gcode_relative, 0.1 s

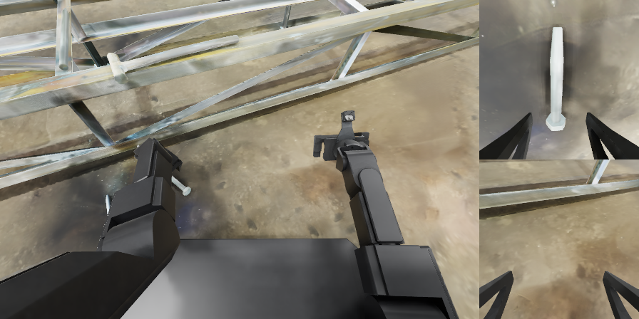R 600 -282 233, 82 -9 -56, -1 -99 15, 99. L 547 249 71, 3 -11 -99, 78 -62 9, 59. Base. Camera 218 23 764, 50 -2 -87, -1 -100 2

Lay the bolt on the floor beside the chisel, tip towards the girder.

T2 G91 G1 X2.2 Y1.2 Z-3.7 A0.5 B-0.9 C0.5 S60.0
